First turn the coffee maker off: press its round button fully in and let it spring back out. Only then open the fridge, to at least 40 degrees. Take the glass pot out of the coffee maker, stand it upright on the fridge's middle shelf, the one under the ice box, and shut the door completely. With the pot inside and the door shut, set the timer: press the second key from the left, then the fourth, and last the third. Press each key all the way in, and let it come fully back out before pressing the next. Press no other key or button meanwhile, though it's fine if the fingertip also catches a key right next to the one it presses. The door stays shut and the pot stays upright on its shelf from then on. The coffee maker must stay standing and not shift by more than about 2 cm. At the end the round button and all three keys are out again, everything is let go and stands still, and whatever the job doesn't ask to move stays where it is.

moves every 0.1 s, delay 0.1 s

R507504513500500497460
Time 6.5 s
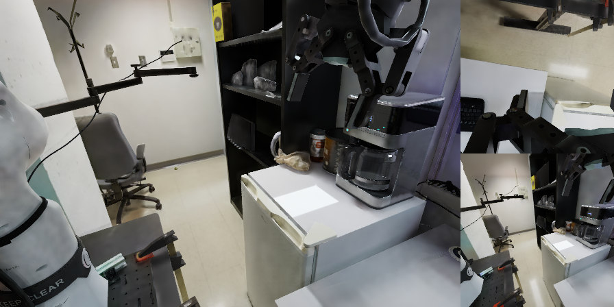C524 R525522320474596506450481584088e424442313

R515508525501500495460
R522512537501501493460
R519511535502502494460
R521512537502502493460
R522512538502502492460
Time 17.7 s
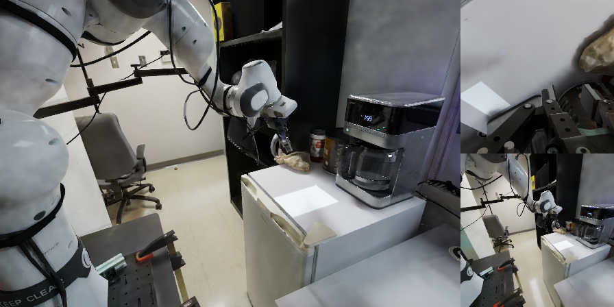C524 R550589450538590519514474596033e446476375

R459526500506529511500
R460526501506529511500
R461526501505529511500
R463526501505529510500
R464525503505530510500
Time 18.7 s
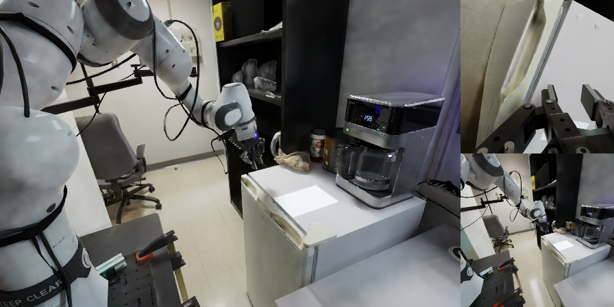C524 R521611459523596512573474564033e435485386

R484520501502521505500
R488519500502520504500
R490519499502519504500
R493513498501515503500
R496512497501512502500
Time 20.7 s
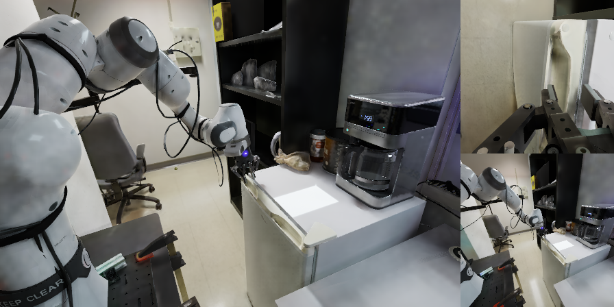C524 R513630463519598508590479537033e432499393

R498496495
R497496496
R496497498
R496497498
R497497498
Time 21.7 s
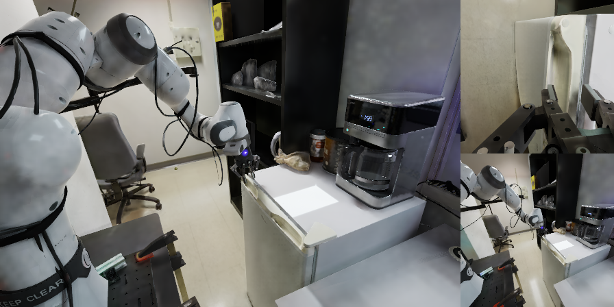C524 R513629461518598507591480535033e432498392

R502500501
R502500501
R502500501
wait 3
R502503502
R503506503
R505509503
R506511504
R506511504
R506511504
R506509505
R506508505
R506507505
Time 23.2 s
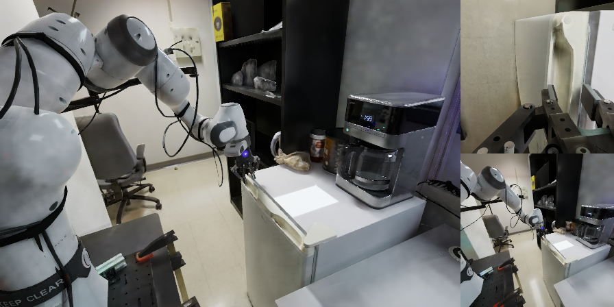C524 R513630461519598506591480535033e432498393

R506507505
R505507504
R503506504
R501504503
R499501503
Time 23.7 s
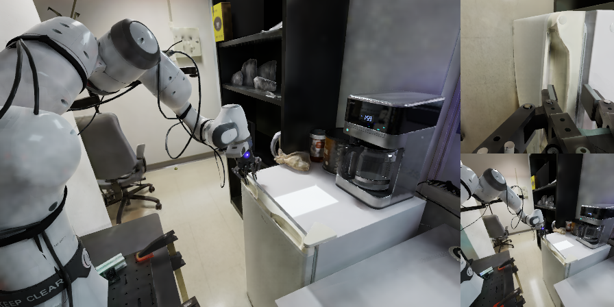C524 R515632461519598507591480535033e433500393

R499499502
R498498501
R499498499
R499499498
R499499498
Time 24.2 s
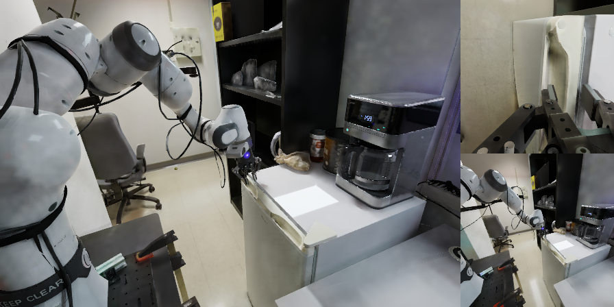C524 R515632462519598507591480536033e433501393

R499499498
R499499498
R499499498
R499499498
R498502498
R498504498
R498506498
R498507499
R499505499
R499504499
R497504498
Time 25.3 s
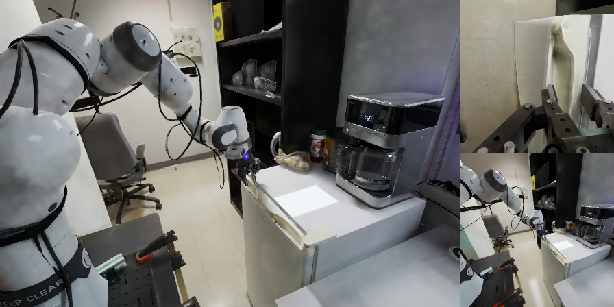C524 R514633462518598507592481535033e433501393

R496503497
R494503497
R493502496
R493501496
R493500496
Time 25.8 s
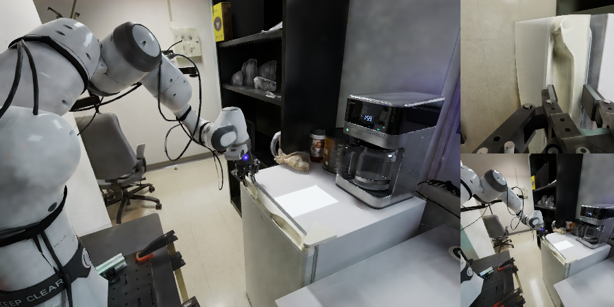C524 R513634462518598507592481535033e433501393

R492499496
R491499495
R487498494
R484498493
R479498490500493499500
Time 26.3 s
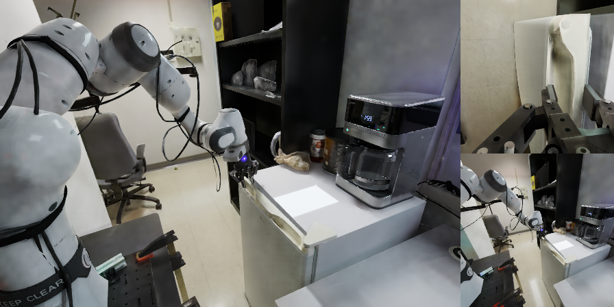C524 R511635461518598507591480535033e432501393

R476499488500487499500
R468499483500484500500
R461498478499485502500
R455496472498485504500
R452496468497485505500
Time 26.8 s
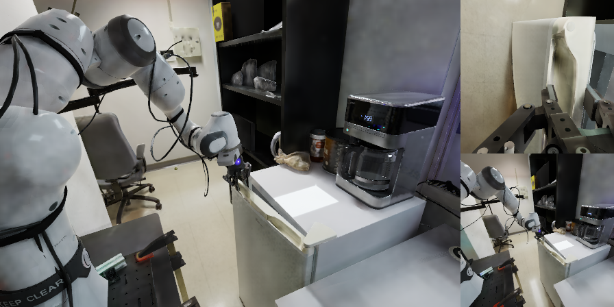C524 R503636458518598510585479549033e430496392

R457495469497487505500
R458495467496487505500
R460494465496486505500
R465494467497487504500
R465493464496487504500
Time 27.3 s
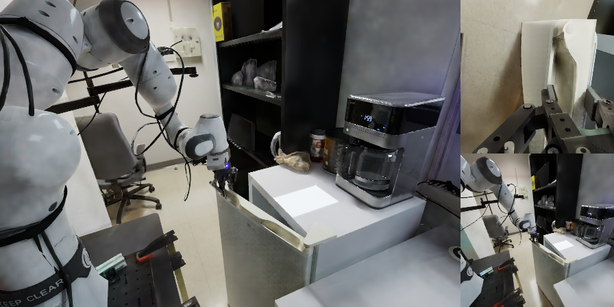C524 R488636449510599509576486564033e429487389

R465493461496486504500
R469493463496487504500
R469492460496487504500
R470492458496486504500
R474492460496487503500
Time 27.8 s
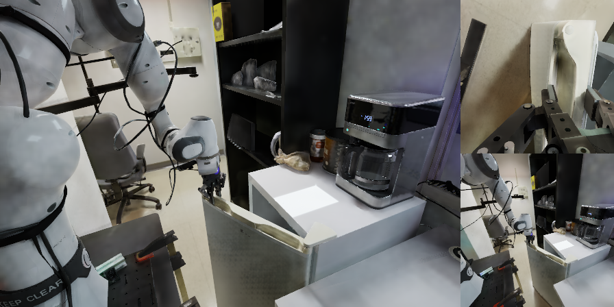C524 R475636437504600505565493576033e429480385

R474492458496487502500
R475493455496486502500
R478493458496487502500
R478493455497487501500
R479494453498486500500
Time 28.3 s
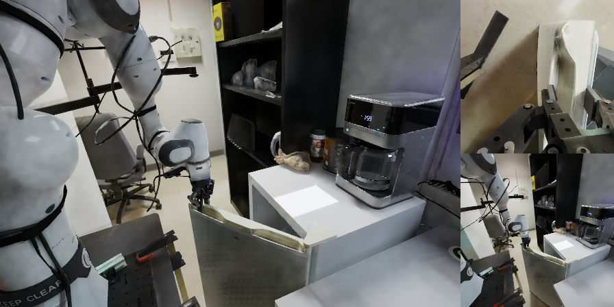C524 R465636424500600501551499586033e429474380

R482494455498487499500
R483494453499486500500
R484494451499486500500
R487494455499487500500
R489494458499489500500
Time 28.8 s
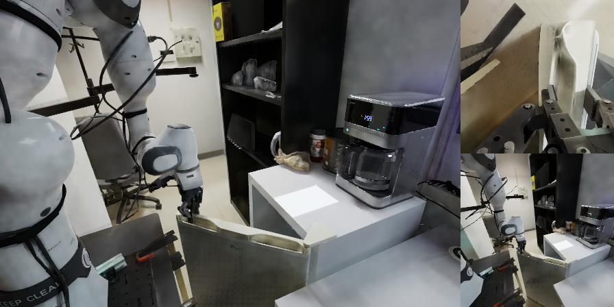C524 R458636410499600500536500593033e432470376

R493494466499491499500
R495494474500493499500
R498495483500495500500
R500495490
R501492492
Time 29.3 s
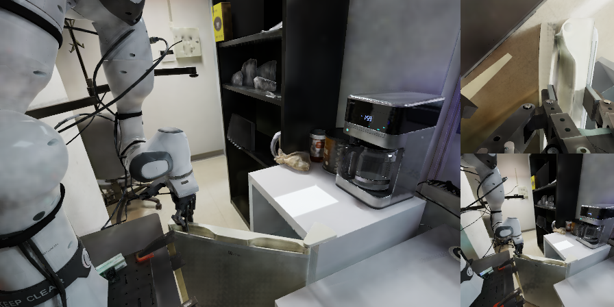C524 R455635401500600500527500596034e435467373

R501488493
R501469497499499500540
R502450501499500500540
R501454501499500500539
R496465500499501501530
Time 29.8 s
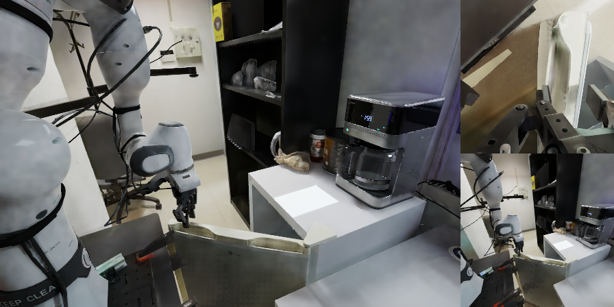C524 R457628402500600501525499597049e432463369

R493480495499501501522
R496493491498501501513
R499499490497502500500
R500500492497502500500
R500499495
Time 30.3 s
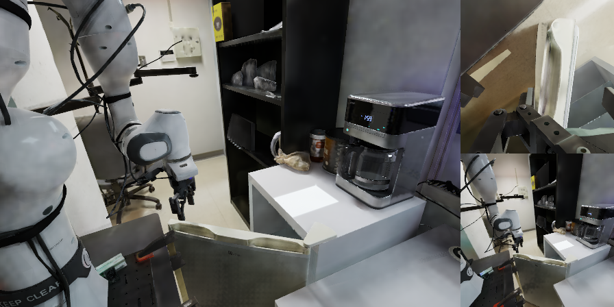C524 R456622402500600501525499597074e427457363

hold
hold
hold
hold
hold
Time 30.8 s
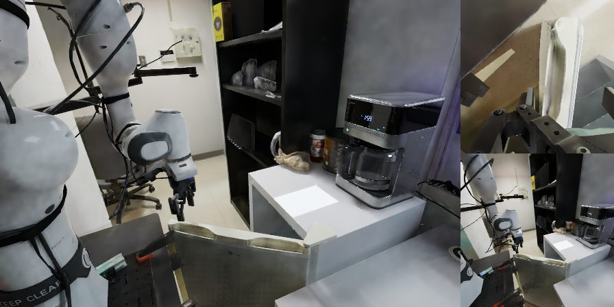C524 R455622401500600499526501596074e426457363

hold
hold
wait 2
R502501503e503501501
R506500510501498500500e505502501
R513498520502498500500e508503503
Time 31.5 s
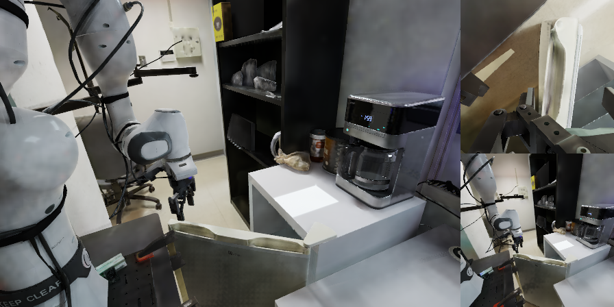C524 R455621401500600499526500597074e426457363

R523496533504497499500e512505504
R534494545505496498500e517508506
R545492554505495497500e521510508
R556492560505494496500e525514511
R567491563505494494500e529517514
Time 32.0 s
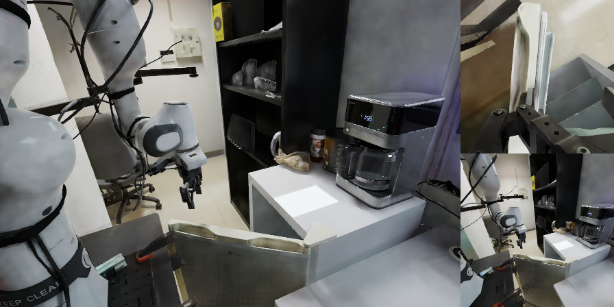C524 R464617414503600505520494598074e429457362

R577491563504493492500e532521516
R587489560504493489500e535524516
R596487556503493487500e538526515
R604484550502493485500e540527514
R612481543500493484500e541528512
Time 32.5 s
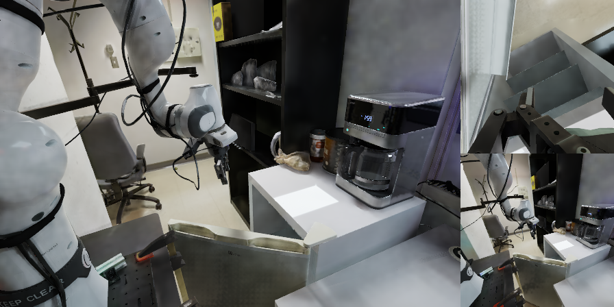C524 R493607434516598513508486599074e439460363

R617478535499494482500e542529510
R621475526498495481500e542530508
R621473517497496479500e542531506
R620472509496497479500e541531504
R616471502496497479500e540531502
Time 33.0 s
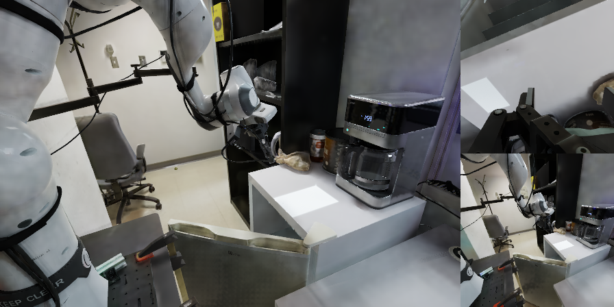C524 R537591440540591512497488599074e451466362

R610471497496498479500e538531501
R601472492495498480500e536530500
R591475490495499482500e533529499
R578479491496499484500e530528500
R565485494496499487500e526526501
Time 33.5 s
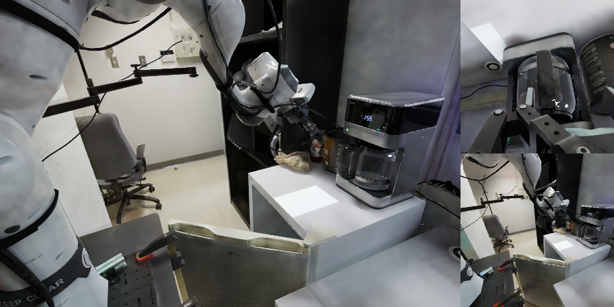C524 R576574432563577507494496600074e461471359

R549492498497499490500e522524502
R533501504498499494500e517521504
R518508510500499497500e513518505
R508513513
R503516514
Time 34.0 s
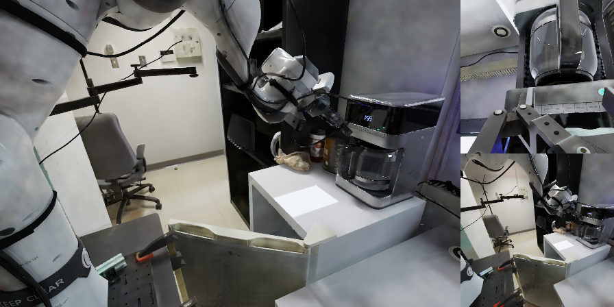C524 R592566427572569503495501600074e466474357

R502516513
R501516513
R501516513
R501515511
R501511508
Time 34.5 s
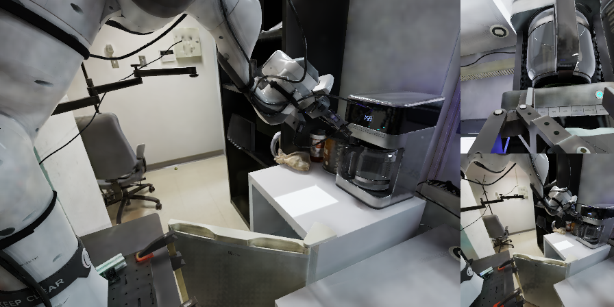C524 R592568429572569503494501600074e467475358

R502505504
R502500502
R501497500
R499497500
R498498500
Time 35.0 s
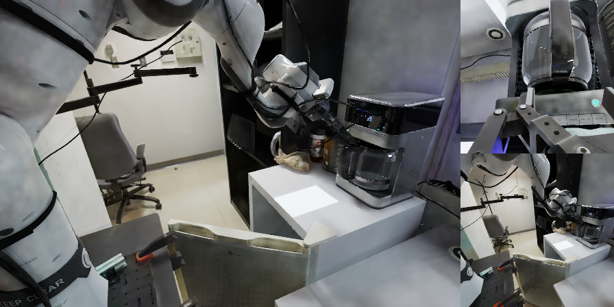C524 R593571430572570504494500600074e469478359

R497499500
R497499500
R497499499
R497499499
R497500498
R498500498
R498500498
R506509499499500500495
R514517500499501500495
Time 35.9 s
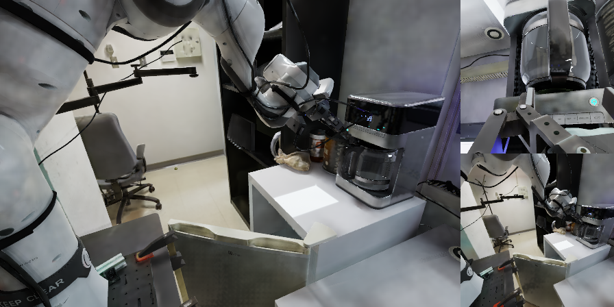C524 R592571431572570505494500600073e469479359

R515517501
R520520503500501500490
R523520505500501500490
R524520507501501500492
R520516508
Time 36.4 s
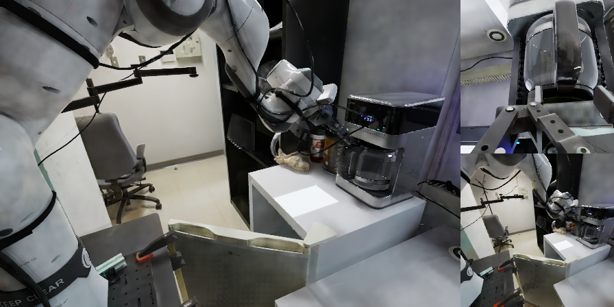C524 R596575429572570503494501600059e471482359

R519515508501500500491
R517513509501500500491
R516512509501500500493
R515512508
R513511508
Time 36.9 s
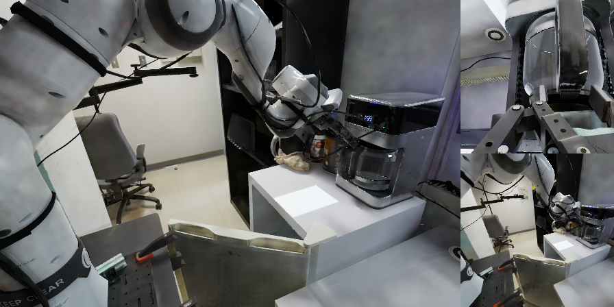C524 R600579429572570503494502600050e474487360

R513511508
R513511508
R512511507
R510509507
R508508506
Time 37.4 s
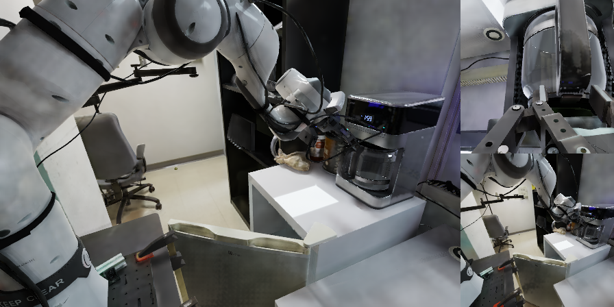C524 R602581430572569503494502600050e476490360

R507506507
R506505506
R506505506
R505506506
R505506505
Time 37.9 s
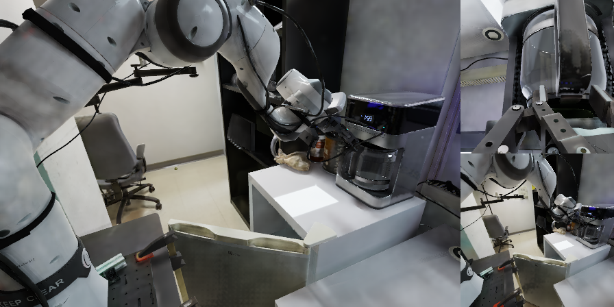C524 R603581430572569504494501600050e476491360

R504505503
R503502502
hold
hold
R499498499
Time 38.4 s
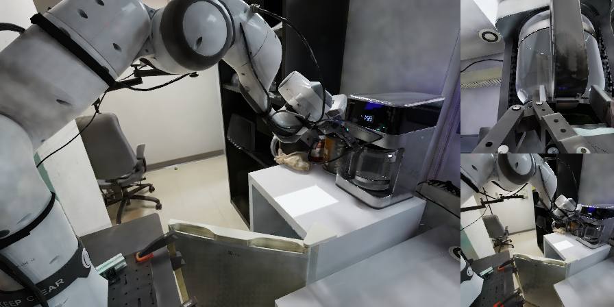C524 R604583432572570504494500600050e477494361

R498499498
R498500498
R498500498
R498499498
R498499499
